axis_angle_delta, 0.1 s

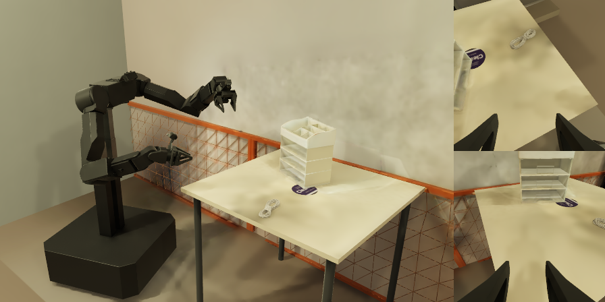R 632 -240 153, 77 61 -20, 62 -79 0, 35. L 751 -23 330, 48 -60 -64, -78 -63 0, 55. Base. Camera 1335 -1784 798, -30 89 -34, 95 32 0

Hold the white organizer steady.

right position: 0.0 0.0 0.0; rotation: 0.31 -0.38 0.87 0.1; gripper: 3.6
left position: 0.0 0.0 0.0; rotation: 0.75 -0.39 -0.54 0.1; gripper: 5.6
base: 1.0 0.4 0.1
